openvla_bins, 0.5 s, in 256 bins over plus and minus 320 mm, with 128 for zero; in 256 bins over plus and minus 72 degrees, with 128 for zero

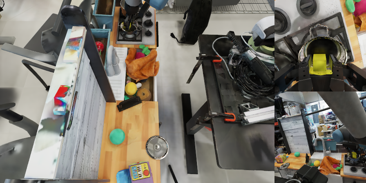R -44 -374 978, -15 37 92, -41 82 -40, 40. Camera 886, 0 -44 -90

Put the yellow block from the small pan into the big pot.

128 128 128 128 128 128 0
